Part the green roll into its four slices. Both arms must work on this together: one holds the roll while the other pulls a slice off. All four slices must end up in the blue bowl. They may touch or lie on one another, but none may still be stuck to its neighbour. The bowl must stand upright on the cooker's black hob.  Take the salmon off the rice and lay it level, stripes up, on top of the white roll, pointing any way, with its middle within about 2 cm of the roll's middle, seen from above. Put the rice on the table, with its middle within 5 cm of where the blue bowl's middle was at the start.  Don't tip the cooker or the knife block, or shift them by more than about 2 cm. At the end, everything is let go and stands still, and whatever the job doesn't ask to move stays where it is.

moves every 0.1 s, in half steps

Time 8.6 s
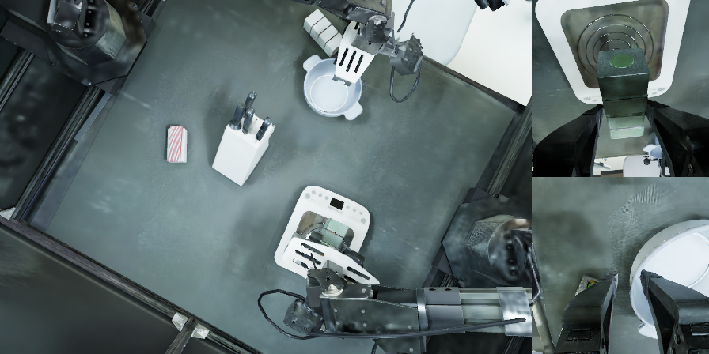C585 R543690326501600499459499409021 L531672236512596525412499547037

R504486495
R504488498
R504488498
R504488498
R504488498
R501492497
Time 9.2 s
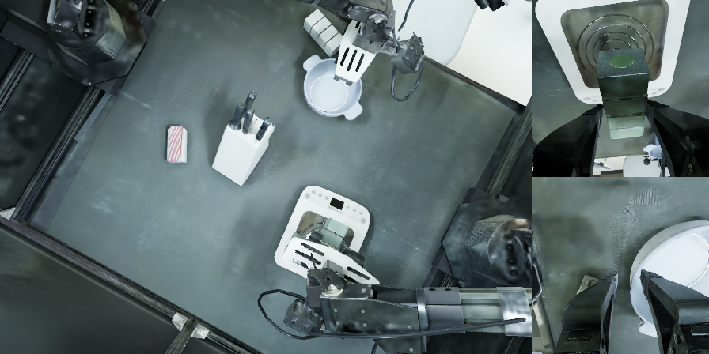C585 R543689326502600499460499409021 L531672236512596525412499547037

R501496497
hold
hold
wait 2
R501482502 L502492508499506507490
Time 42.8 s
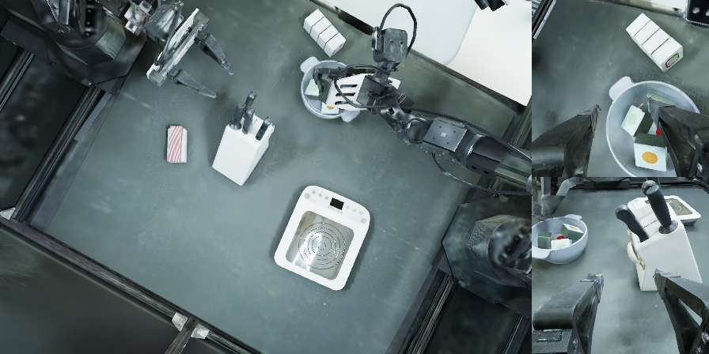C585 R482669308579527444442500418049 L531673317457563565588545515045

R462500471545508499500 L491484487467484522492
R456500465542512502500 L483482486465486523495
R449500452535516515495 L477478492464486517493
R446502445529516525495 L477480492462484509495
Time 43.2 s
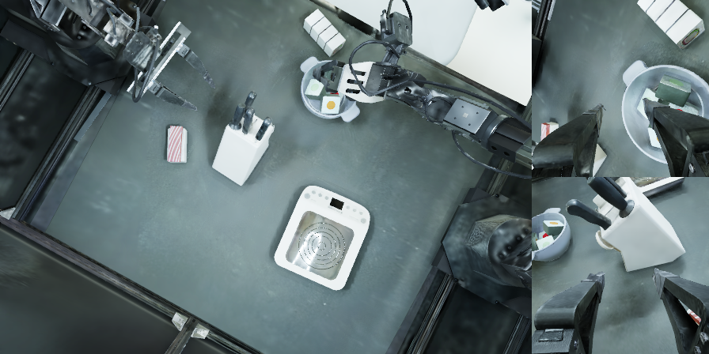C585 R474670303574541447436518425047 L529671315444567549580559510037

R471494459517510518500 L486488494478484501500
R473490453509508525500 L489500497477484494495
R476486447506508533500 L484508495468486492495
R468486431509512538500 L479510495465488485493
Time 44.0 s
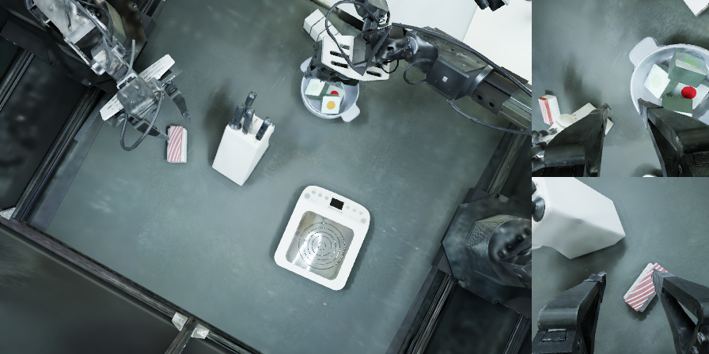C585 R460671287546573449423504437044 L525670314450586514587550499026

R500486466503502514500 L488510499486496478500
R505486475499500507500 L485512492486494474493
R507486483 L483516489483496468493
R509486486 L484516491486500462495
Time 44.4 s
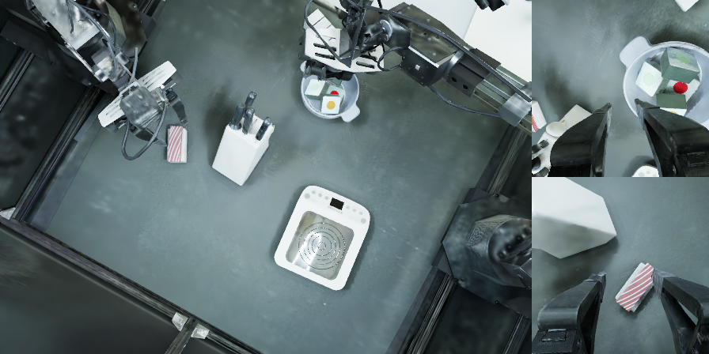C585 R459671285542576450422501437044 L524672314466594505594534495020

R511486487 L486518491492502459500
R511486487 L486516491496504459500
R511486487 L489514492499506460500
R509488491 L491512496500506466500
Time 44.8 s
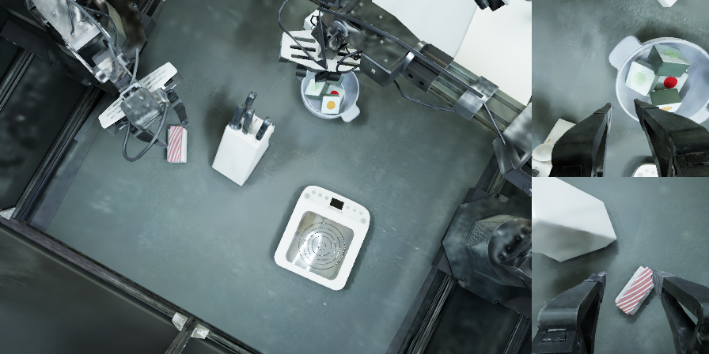C585 R460671284542575449422501437044 L523675314488599503599512490019

R504492495 L493510495501506472500
R501496497 L493504495500502484500
L493502495501500493500
L493500495
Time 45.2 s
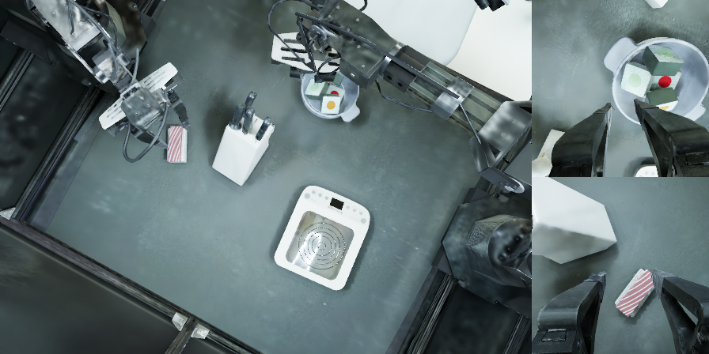C585 R461670283542575449422501437044 L523676314500600504599500487019

L492500493
L492500493
L492500493
L492498493
L495500496
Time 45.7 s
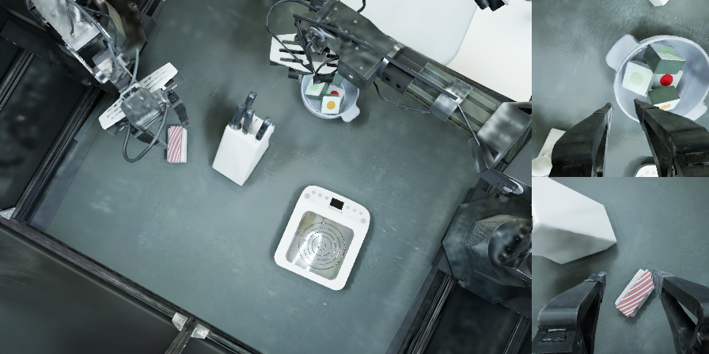C585 R461670283542575449422501437044 L522676313500600504599500488019

hold
hold
hold
L497514499
L496530500
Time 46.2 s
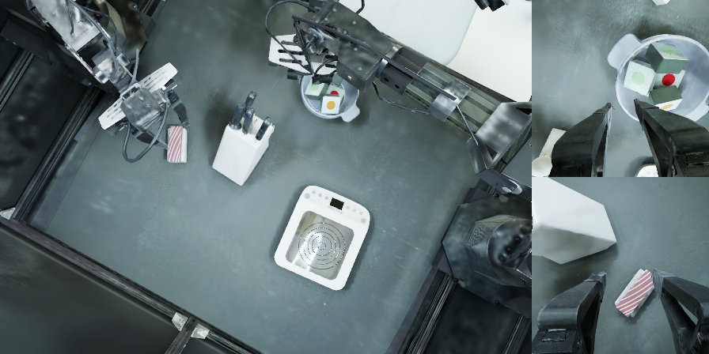C585 R461670283542575449422501437044 L522677314500600504599501487019

L495544498
L497554495
L501552493
L503546494
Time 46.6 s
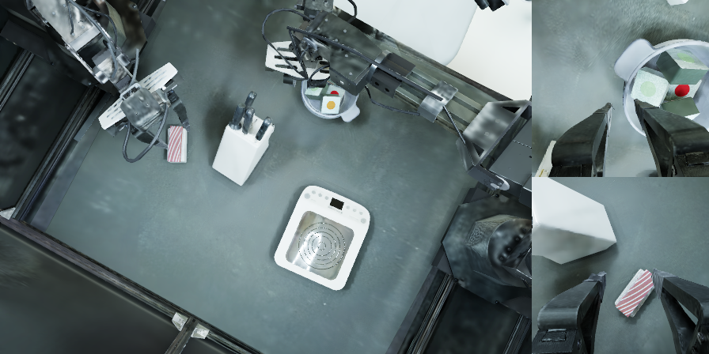C585 R461670283542575449422501437044 L520683314499600504599501487019

L505532493
L505520493
L508510494
L506508494
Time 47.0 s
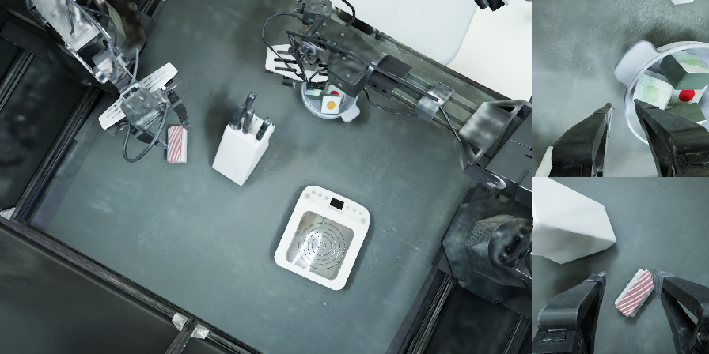C585 R461670283542575449422501437044 L520686314499600505599501487019

L505508493496500497481
L506506494497500499481
L504506495499500498493
L504504495
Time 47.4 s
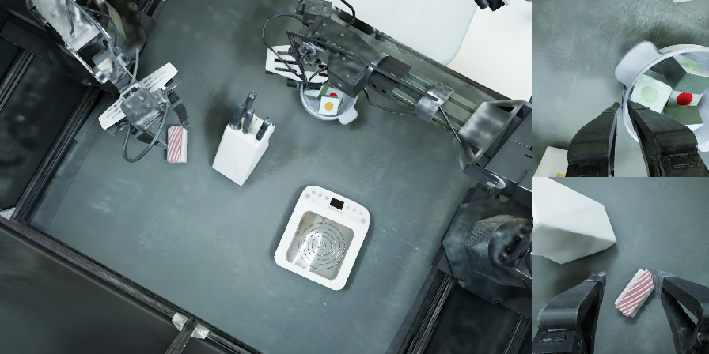C585 R461670283542575449422501437044 L521686314500600504599501487004

L505504497
L504504498
L504504498
L504504498
R497504506501508502500 L504490495
R495504512503516501500 L507476492
R494506523504524503500 L513456482
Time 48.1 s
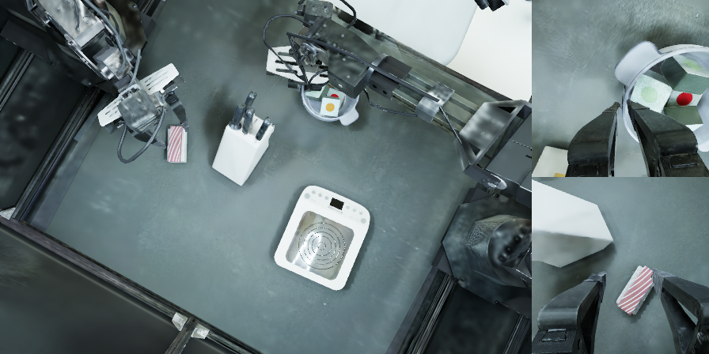C585 R460670283539575447418503443044 L521687313500600504599500487004

R492508532503528505500 L514434475
R488512533502528508500 L515416465
R487514530501526511500 L515410456
R485512524502522508500 L514422458
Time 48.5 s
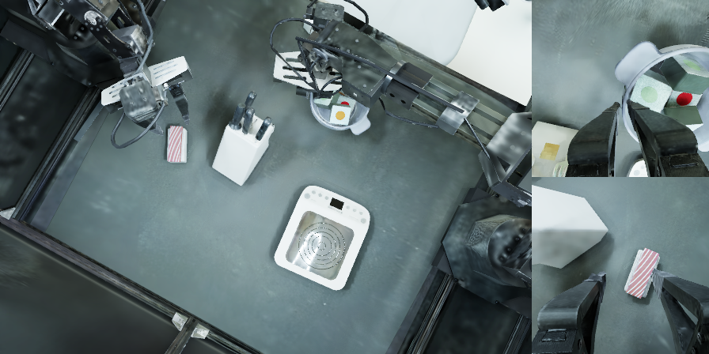C585 R459671289526578443407504463044 L525677306502600502599498487004

R485514522504520507500 L512430450
R486514521504522507500 L515434444
R489514522504524507500 L517434439
R493514520503524505500 L513440432
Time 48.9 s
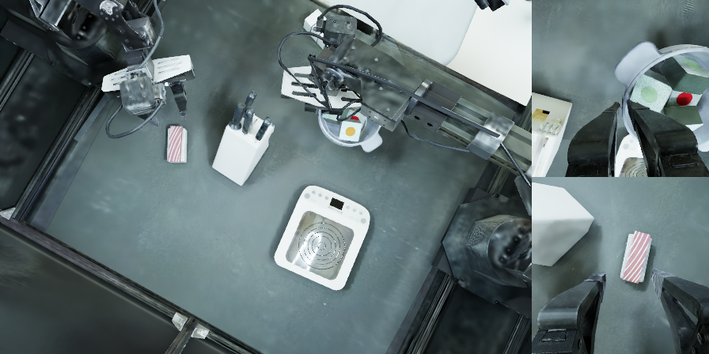C585 R456674293514580442402502479044 L528669295502600502599499487004

R492514518504526503500 L511444428
R492514515504526503500 L509450427
R493512513502524504500 L507456424
R496514509502520504500 L504462423
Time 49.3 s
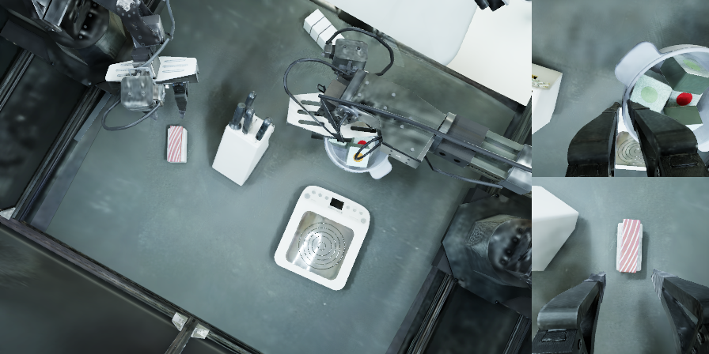C585 R455676295504582443400502495044 L529662282501600503599499487004

R495514507504520503500 L501466422
R495516503504518503500 L499474421
R496516500501514502500 L493480420
R496516497501512502500 L491486421
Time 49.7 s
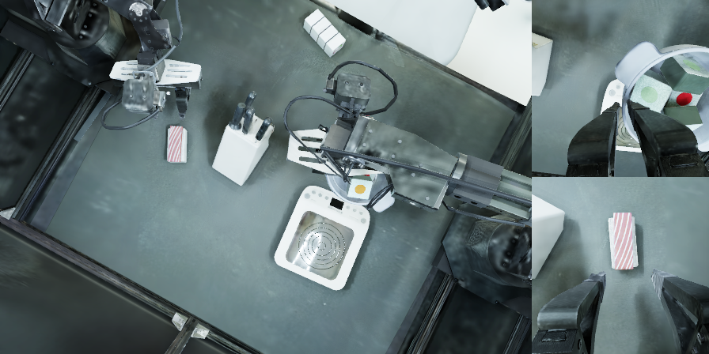C585 R454679295497583445400501506044 L528660268501600503599499487004

R498508496501506502500 L487492421
L483496423
L480500425
L476508426
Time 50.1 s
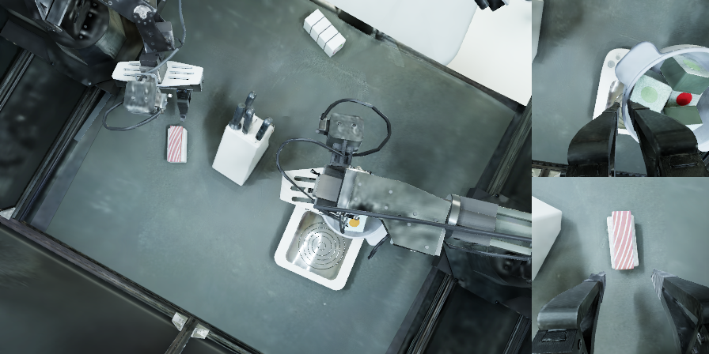C585 R454680295496584446400500508044 L525661253501600503599500487004

L473514428
L473520433
L470530439
L472534447
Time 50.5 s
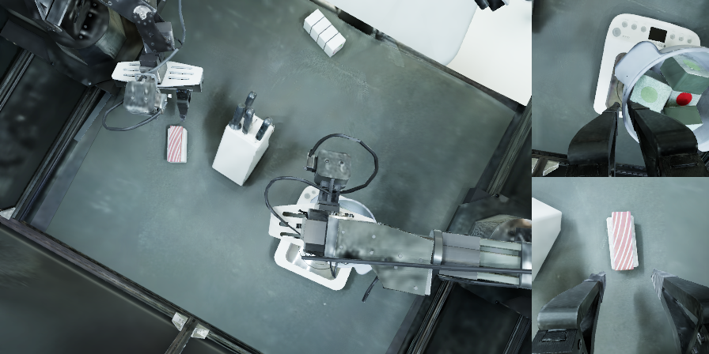C585 R454680295496584445400500508044 L521664241500600503599500487004

L473530458
L474526469
L474522477
L477518483
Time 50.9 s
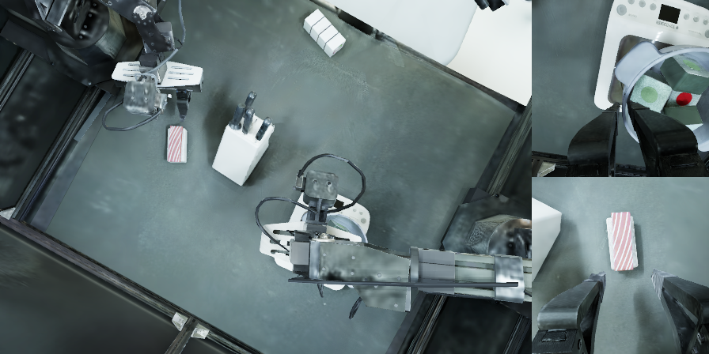C585 R454680295496584445400500508044 L518669235501600503599500487004

L480514488
L482508492
L484508495
L486510494
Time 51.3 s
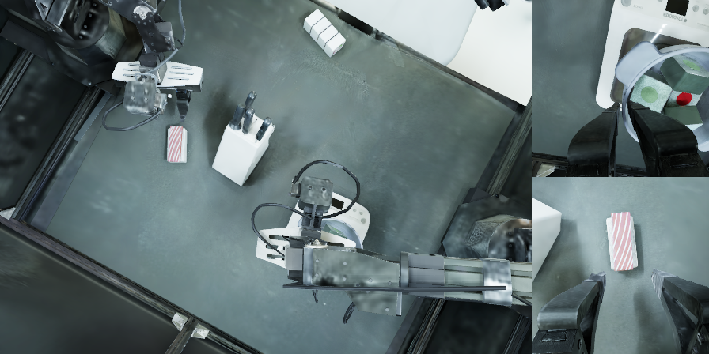C585 R454680295496584445400500508044 L516672234501600503599500487004

L486510494
L486512496
L489510497
L491504500
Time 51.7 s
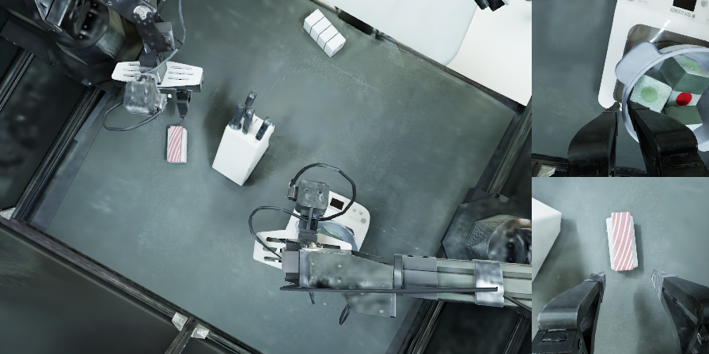C585 R454680295496584445400500508044 L515673233500600503599500487004

L494502501
L494500501
L494500501
L494500501
L494496501
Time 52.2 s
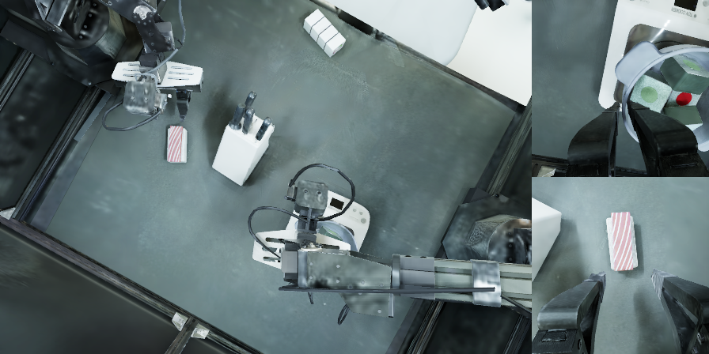C585 R454680295496584445400500508044 L515674233500600503599500487004

L496498500
L496498500
hold
hold
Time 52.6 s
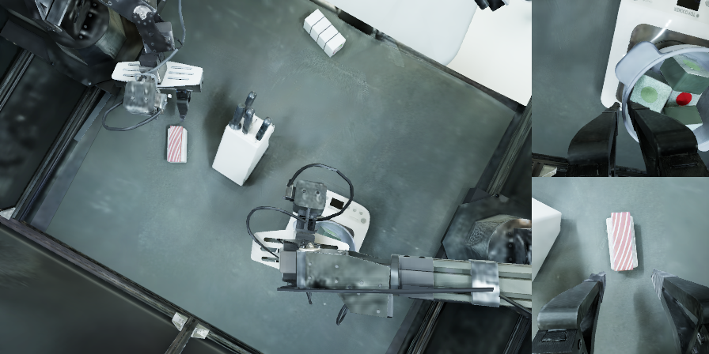C585 R454680295496584445400500508044 L514674233500600504599500487004

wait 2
R502508490 L501506502
R503516480 L500512504
R503528471500498500500 L501520506
R503536467 L504526507
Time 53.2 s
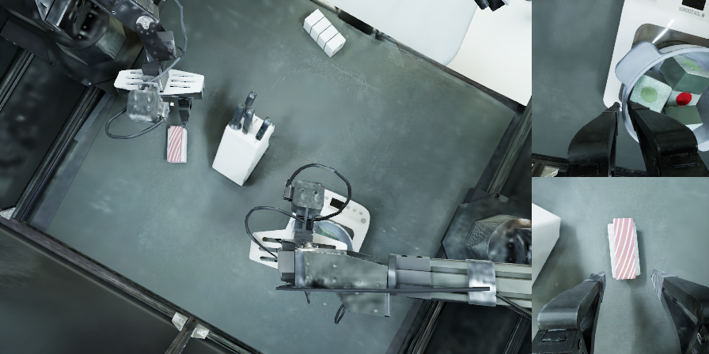C585 R454683292496583445400500507044 L513675233499600504599501487004

R502540470 L506526508
R498542476500498500500 L507526510
R498538483 L509518509
R495536491 L509514509
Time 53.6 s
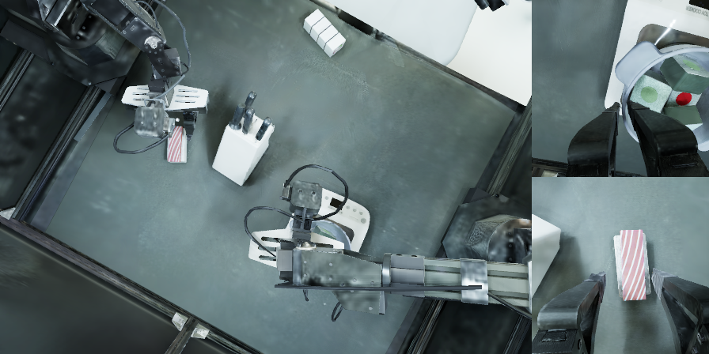C585 R456689287498583444400501506044 L513677233499600504599502487004

R490524498 L511510508498500496518
R488516504 L509508509498500496518
R487510505 L510506510499500498513
R489510506 L509506509
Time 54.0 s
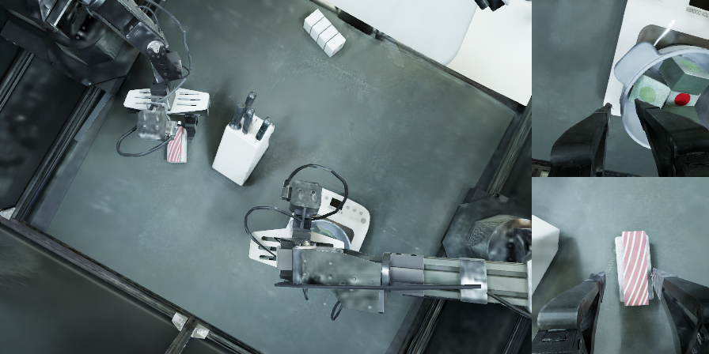C585 R456690286498583444400501505044 L513678233499600503599501488020

R488510507 L507506510
R488508507 L505502504
R491506505
R495504503
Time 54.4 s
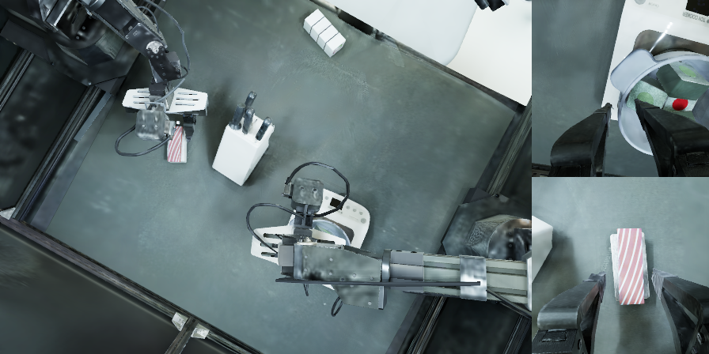C585 R455691287497583445400500506044 L514679234500600503599500488020

hold
R498500501500500500467
R500500500500500500467
R500500500500500500479
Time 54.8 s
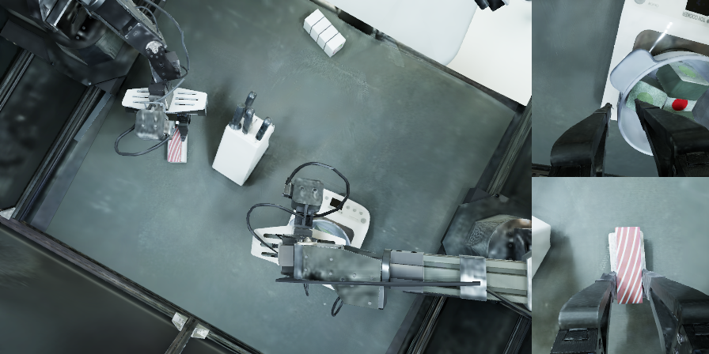C585 R454691287497583445400500506024 L514679234500600503599500488020

R500500500500500500488
R500500500500500500488
R500500500500500500488
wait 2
R502486508 L500480500
R502472517 L500462500
R510456535500496500490 L500446509503500501500
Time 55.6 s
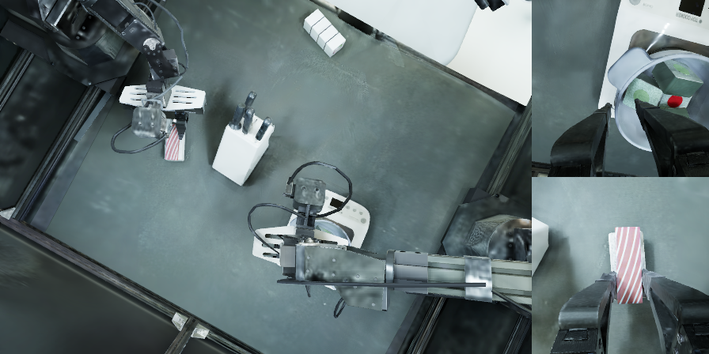C585 R454689289496584445400500507024 L515676234501600503599499488020

R519448551500492500490 L498434517506498503500
R528450565499488498490 L505446534514494504500
R535454570499486498490 L509460547519490506500
R539458568499484498490 L510472549522490507500
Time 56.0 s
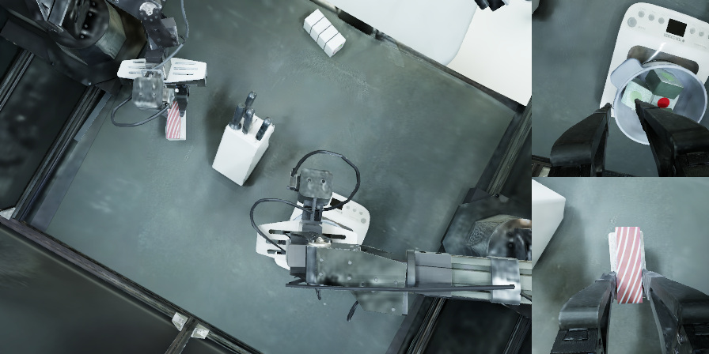C585 R456682299498584445400499502024 L517668239499599511600502492020

R545462567499484498490 L515486553523490506500
R552464567499484498490 L519496556525488505500
R556466570501482497490 L519500560528486505500
R544474552500486496490 L514502543520490503500
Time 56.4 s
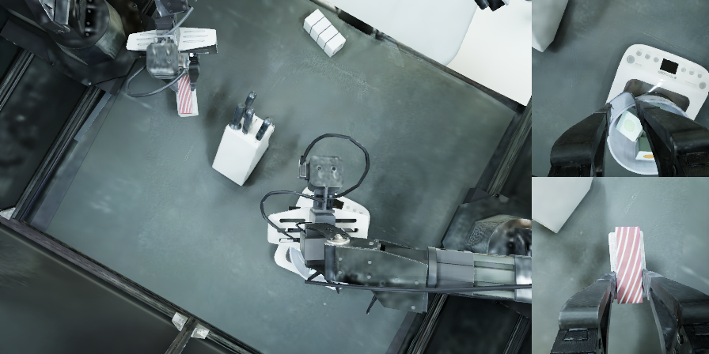C585 R462677310502584445400498493024 L520667249495597525600506499020

R550478546500488496490 L511502542520490503505
R560480549500488496490 L515508549522488504505
R573478560501484497490 L517508557525488505500
R556482545499488498490 L514508543518492504500
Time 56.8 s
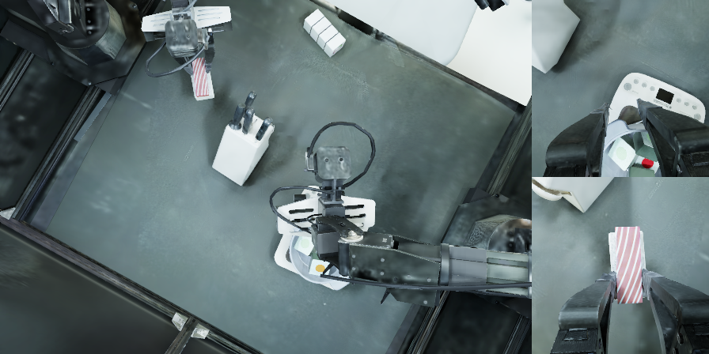C585 R471675318506584445401498486024 L522668257490593536599508507025

R561486538501488497490 L511508542518492504507
R574490535501486497490 L514512547522490504507
R589490539500484496490 L516514555527488504500
R567492532501486497490 L511510542520490503500
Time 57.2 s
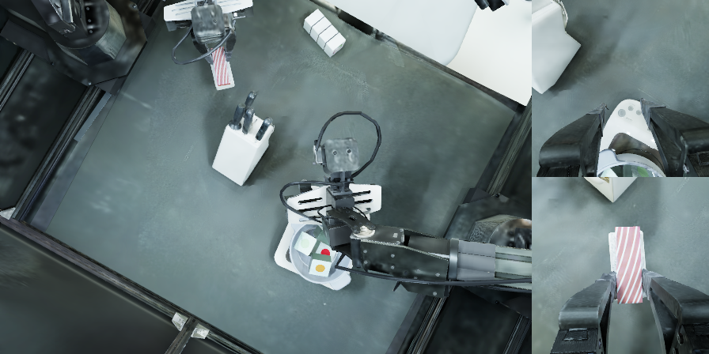C585 R480675323509584446402498481024 L525669264486587547599509514031

R570494524501484497490 L511512542519490501508
R582496517499484498490 L511516546522490504508
R595500517498482496490 L514520556525488505505
R572496511500486496490 L510514540517490502500
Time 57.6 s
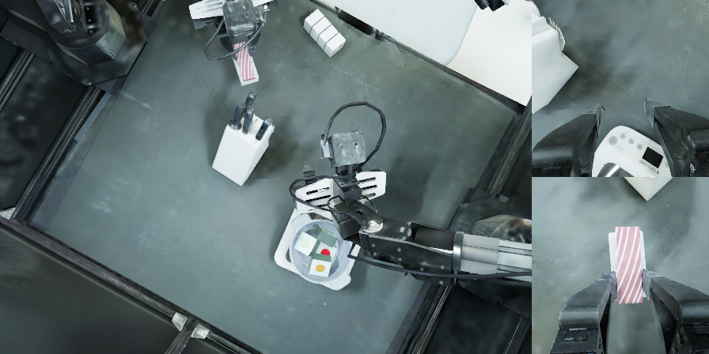C585 R492676326513584447404498474024 L527672272481580557597509521038

R572498502500486496490 L512516539519488501507
R582502497500484496490 L513520545524488503507
R590504490500486496490 L513524554527486504500
R590508486502484495490 L515530562530484502508
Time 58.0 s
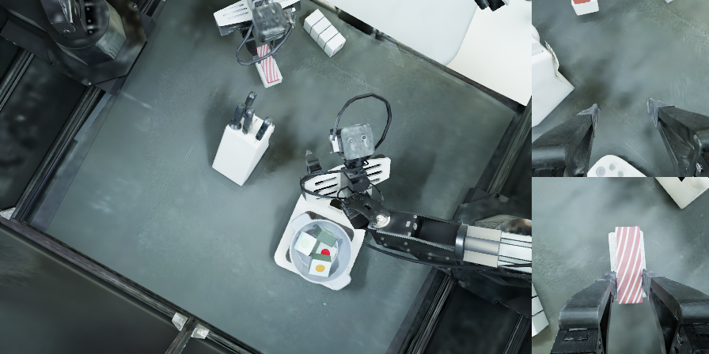C585 R502679325516584448406497467024 L528673279475572565596510527045

R589512480500484496490 L517540566532482501507
R575508483499488494490 L515540553526484497500
R566508483499488494490 L511542551528482497500
R561510483500486496490 L510544552528482497500
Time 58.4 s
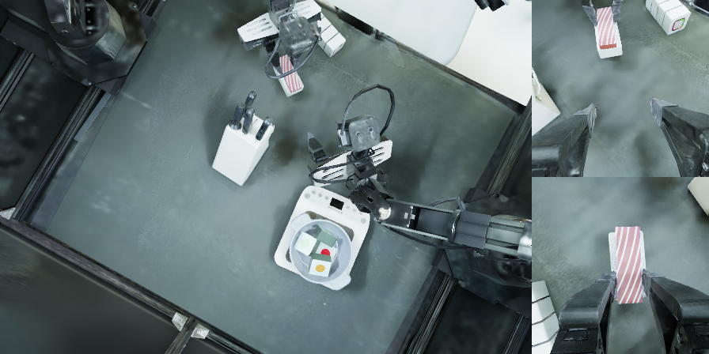C585 R514684321520584449408497460024 L530677291465557575593508537051

R557506483502488495490 L509542547525484496500
R547506486499492494490 L507540539522486495500
R540504490499494494490 L505536531519488497500
R536502494499494494490 L505534527514492497500
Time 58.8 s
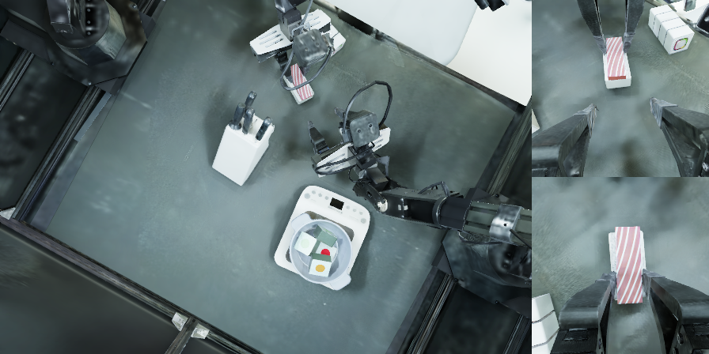C585 R519688319522584450410497456024 L530682298459547579590503544051

R531498495501496493490 L504532520512494496500
R526494497499496494490 L505524513508496498500
R524492498499496494490 L505524509
R524492498501498493490 L505524509
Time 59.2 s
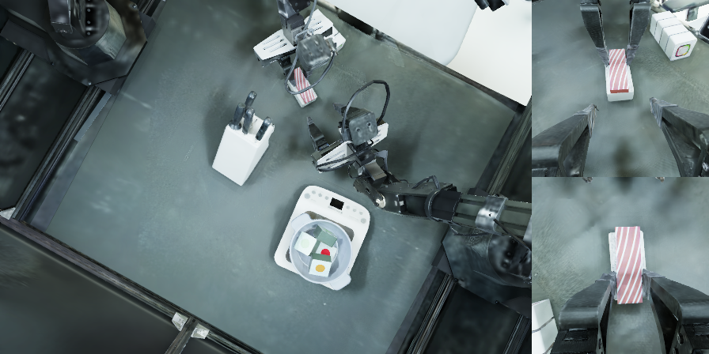C585 R520691318522584451411497455024 L530684301457543579588502547051

R522494499501498493490 L503526510
R520498499 L502526512
R520500499 L500524513
R518498499 L498516510
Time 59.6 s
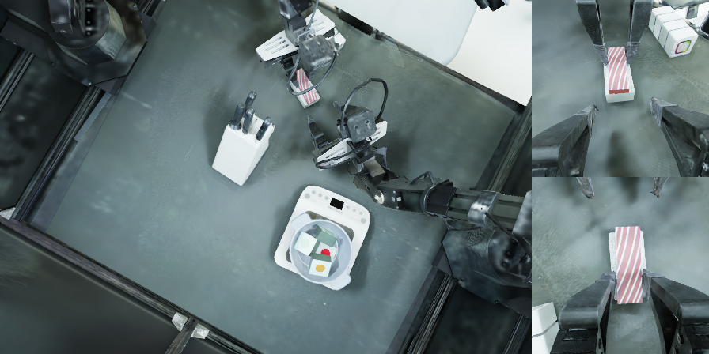C585 R522691318524583450411498454024 L531687302458544579588501547051

R515498499 L498512505
R512498501 L496510502
R512498501 L496508502
R512498501 L498508501
R512498501 L498508501
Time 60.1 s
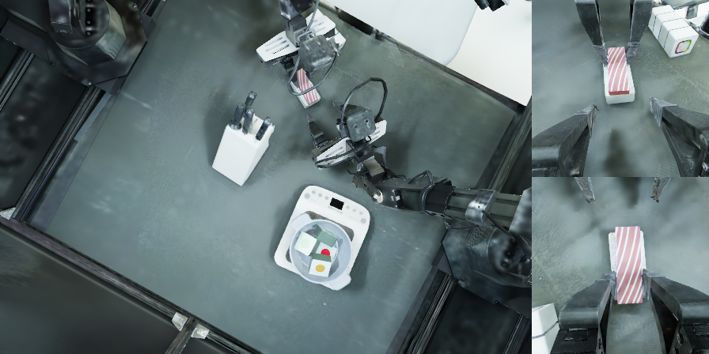C585 R522691317524583450411498454024 L531687303458544579588501547051

R513498502 L498506501
R512498501 L498504501
R513498502
R512496501
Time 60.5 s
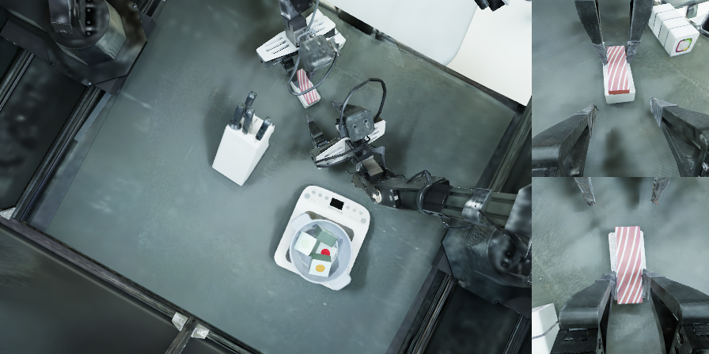C585 R522691317524583450411498454024 L530688303458544580589500546051

R512496501
R510498502
R510498502
R512498501
R512498501 L491508509
R510498502 L484514520
R510498502 L481518533
R510498502 L481520537
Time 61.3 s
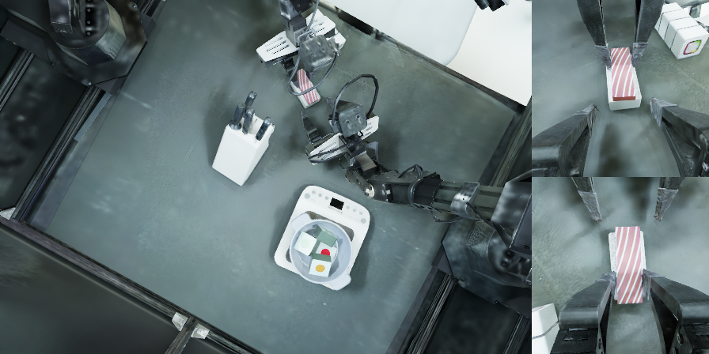C585 R522691317524583450411498454024 L527690306458544579588500547051

R512498501 L483518536
R510498502 L486516533
R510498502 L491508521
R512498501 L497504511
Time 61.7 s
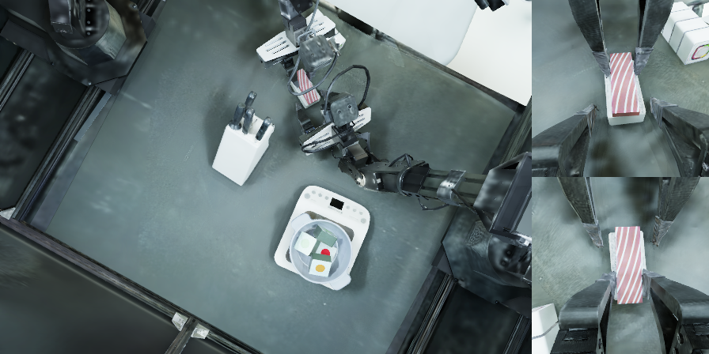C585 R522691317524583450411498454024 L525693311458544580588500547051

R510498502 L500500504
R510498502
R510498502 L502498504500500500471
R512498501 L502498504502500499471
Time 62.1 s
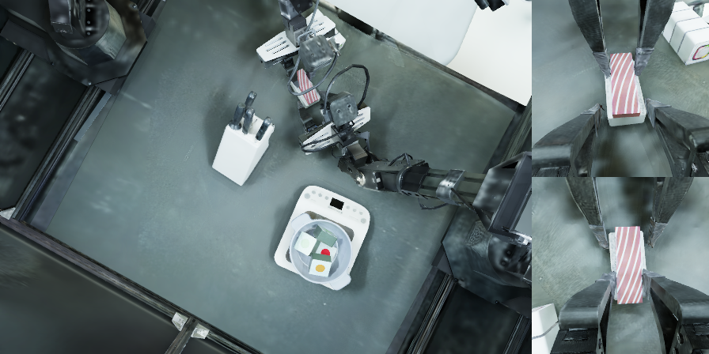C585 R522691317524583450411498454024 L525693311458544580588500547038

R510498502 L501498502500500500482
R510498502 L498496501502498499486
R510498502 L500498500502498499487
R512498501 L500498500500500500487
R510498502
R510498502
R509490504
R508484507
R507476510
R507470512
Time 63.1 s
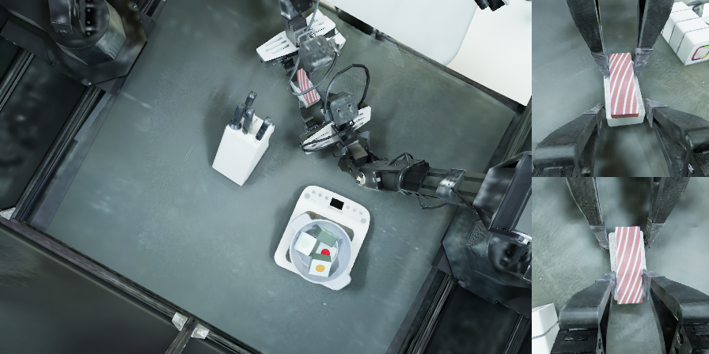C585 R522691317523584450411498455024 L525693311458544579588500547036

R509456516501490497490
R512442518502482495490
R520430537501468493490
R528422556502458492490 L503506496
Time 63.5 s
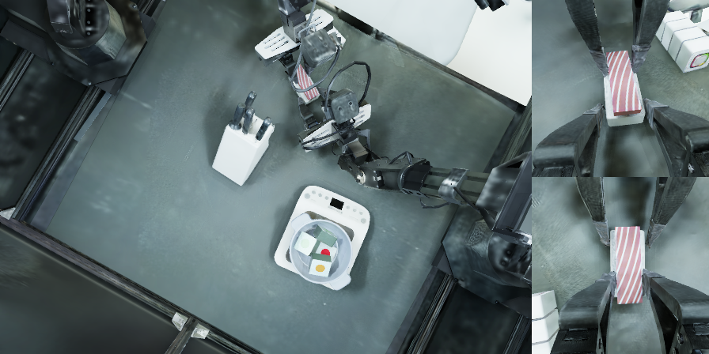C585 R521686320526585454416496445024 L525691312458542580589501546036

R534422577502452490490 L503512494
R533438587502450490490 L502510495
R531456592502450492490 L503506496501498497519
R530464593502450495490 L499502498502498499519
